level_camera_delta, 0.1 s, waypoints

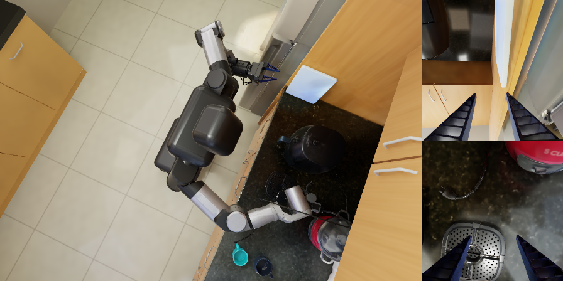R 428 1265 -79, 34 94 -6, -28 4 -96, 75. L 344 1180 578, 91 -24 -34, 37 8 93, 49. Camera 1353, 0 98 19, 100 0 0

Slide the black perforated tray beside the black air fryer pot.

R517545528500510506500 L500500500500499501501
